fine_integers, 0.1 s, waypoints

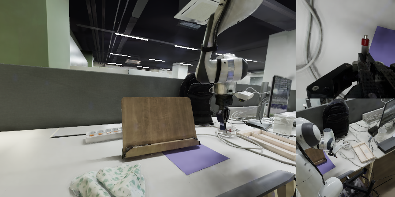R 432 -264 124, -3 -8 -100, -32 94 -7, 8. Camera 51 311 305, 92 -39 -10, -38 -92 5
43210,-26393,12385,5077,-30526,1151,826

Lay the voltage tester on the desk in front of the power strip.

43508,-17854,13385,4921,-30613,1860,0
